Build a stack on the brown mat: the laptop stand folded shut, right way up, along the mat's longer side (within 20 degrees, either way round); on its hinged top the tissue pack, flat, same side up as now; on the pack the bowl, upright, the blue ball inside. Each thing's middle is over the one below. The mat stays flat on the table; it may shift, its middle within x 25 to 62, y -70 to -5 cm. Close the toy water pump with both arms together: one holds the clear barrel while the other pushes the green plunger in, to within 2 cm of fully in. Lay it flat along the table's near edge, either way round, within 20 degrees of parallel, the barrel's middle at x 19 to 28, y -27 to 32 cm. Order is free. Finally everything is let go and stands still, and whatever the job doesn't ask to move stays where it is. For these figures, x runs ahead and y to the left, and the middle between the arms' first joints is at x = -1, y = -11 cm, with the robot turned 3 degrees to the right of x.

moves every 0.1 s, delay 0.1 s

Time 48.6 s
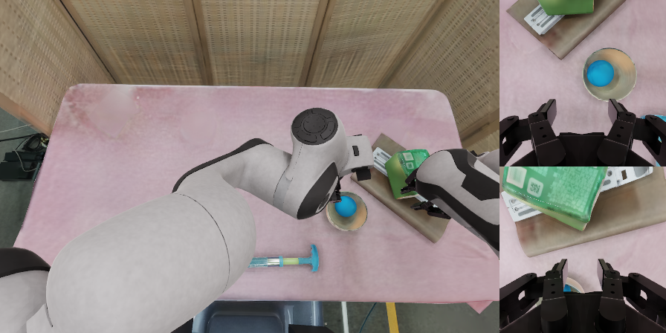C569 R603682291488599508553513416036e564552203 L552673301532595503506501400063e457562225

R472502481503493500500 L465496490499502507500
R472501481503493500500 L465495490500502507500
R472501481504493500500 L466494490499502507500
R471502480504493500500 L466494490500501507500
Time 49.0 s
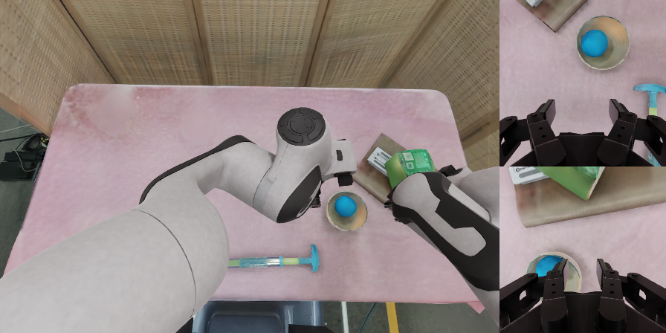C569 R591683283487599511562516423035e557550194 L538671297523597502503501400064e452557219

R473502482503494500495 L466494490499501507505
R476501485503494499495 L465495490500502507505
R488500493502497499500 L465495489499502507506
R496501498 L467495490499502507500
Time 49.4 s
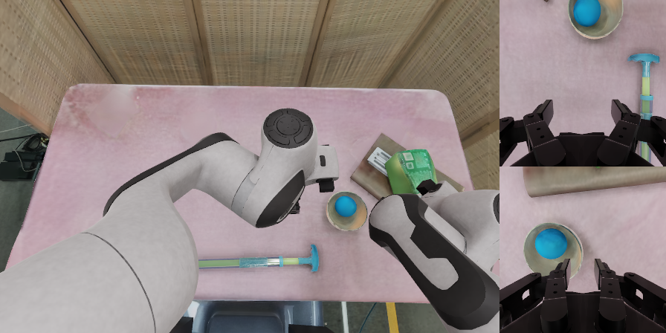C569 R582684276488598514568518429029e552549188 L524669293513599501501501400070e447554213

R502500502 L480497493499501505500
L483497495500501504500
L482498494500501504500
L478497493500501504500
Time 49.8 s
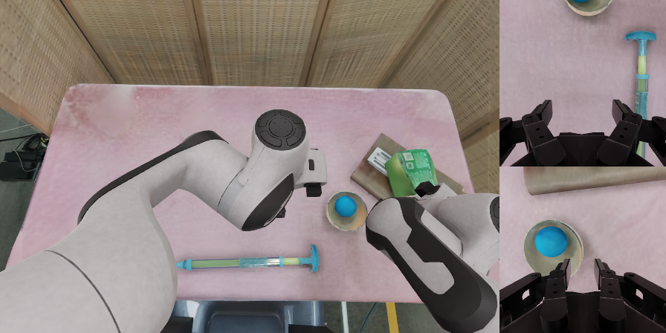C569 R582684277488598514568518429029e551549187 L517668291507600500499501400071e444552210

L485497495
L489499496499501502500
L490499496
L490498497500500502500
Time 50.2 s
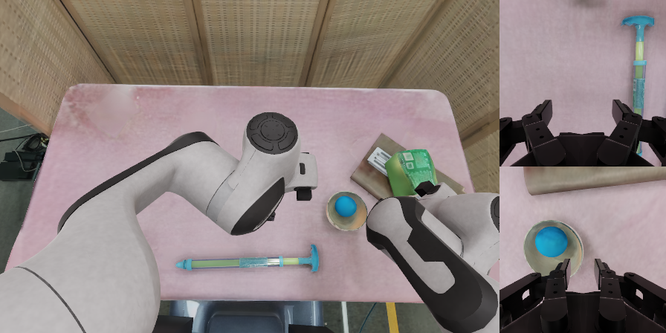C569 R583684277487598514568519429029e551549187 L511667290503600500499500400071e442551207

L491497497500501502500
L491499496
L492499497499500502500
L491499497
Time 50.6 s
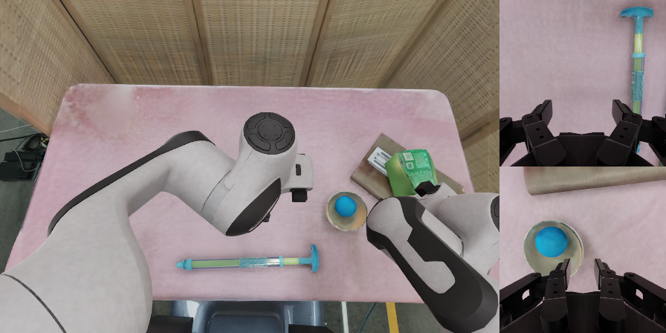C569 R583684277487598514568519429029e551549187 L508666289501600500498500400071e441551205

L494499497
L497499498
L499500498
hold
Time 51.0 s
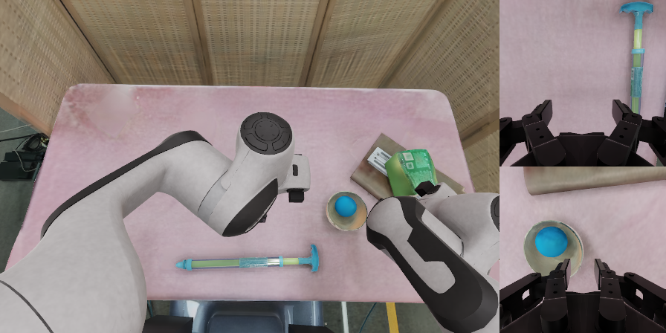C569 R583684277487598514568519429029e552549188 L506666288500600500498500400071e440551205

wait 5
R499507501
R497514502
R496523505
R495527506
R495528506
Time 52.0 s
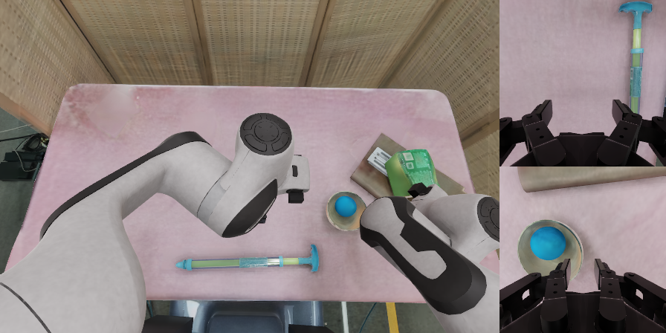C569 R582690278487598513568518429029e555549194 L506666288500600500498500400071e440551204

R495526505
R496520504
R497515503
R498511503501500500488
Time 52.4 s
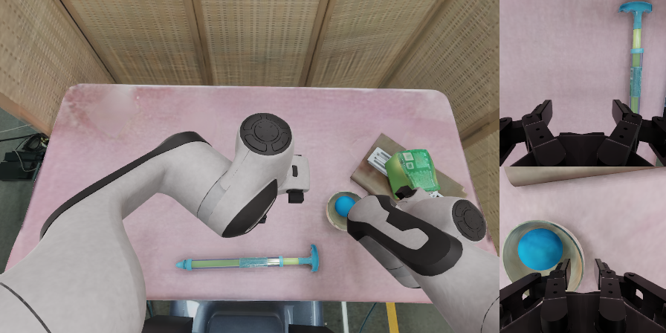C569 R580700279487598513568518429029e560552204 L506666288500600500498500400071e440551204

R498510503501500500488
R499505502500500500473
R499501501500500500482
R499498501500500500484
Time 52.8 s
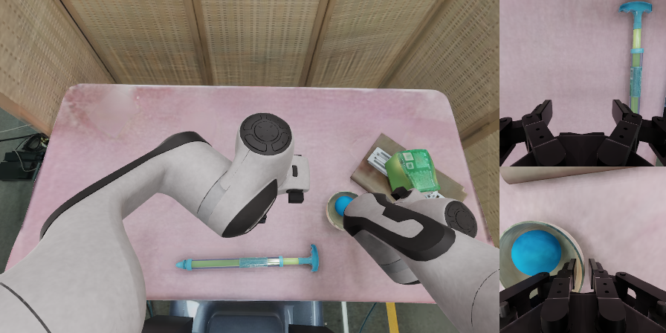C569 R580704280487598513568519429006e561553208 L506666288500600500498500400071e440551204

R499499500500500500493
R500499500500500500495
R500499500500500500495
R500492500500500500495
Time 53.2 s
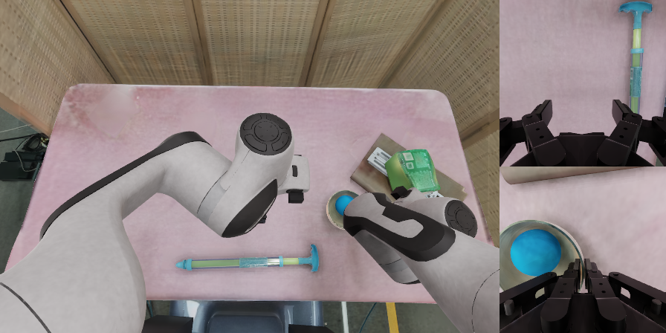C569 R580704280487598513568519429005e561553208 L506666288500600500498500400071e440551204

R499486499
R499478499
R499476498
R500480499
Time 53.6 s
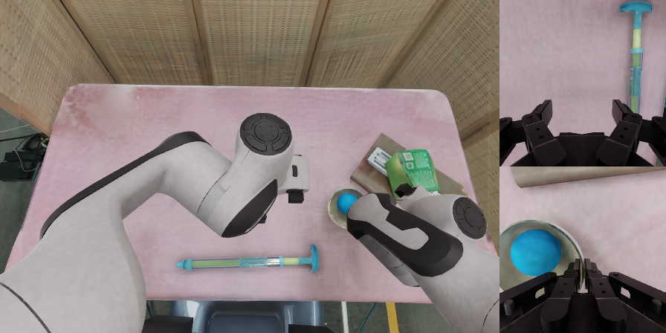C569 R579697280487598513568519429005e559551202 L506666288500600500498500400071e440551204

R500485499
R501495499
hold
hold
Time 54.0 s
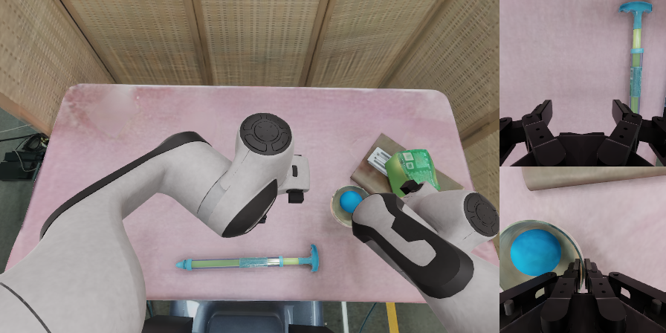C569 R579692280487598513568519429005e556550196 L506666288500600500498500400071e440551204

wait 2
R508494503
R515488507
R521481511
R522479512
